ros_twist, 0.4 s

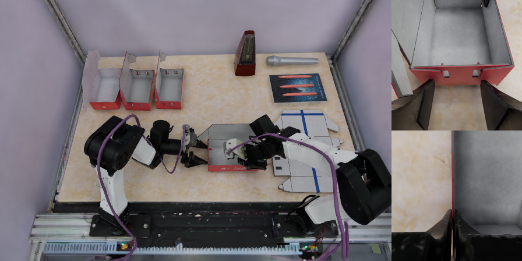R 196 -130 48, -1 52 -85, 100 0 -1, 2. L 253 21 37, -1 -98 -21, -100 1 1, 57. Camera -165 19 969, 49 3 -87, 0 -100 -4

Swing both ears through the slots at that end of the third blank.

right_twist: {linear: {x: 0.001, y: -0.002, z: 0.000}, angular: {x: 0.00, y: 0.00, z: 0.00}}
right_gripper: {position: 0.000}
left_twist: {linear: {x: 0.000, y: 0.000, z: -0.001}, angular: {x: 0.00, y: 0.00, z: 0.00}}
left_gripper: {position: 0.057}
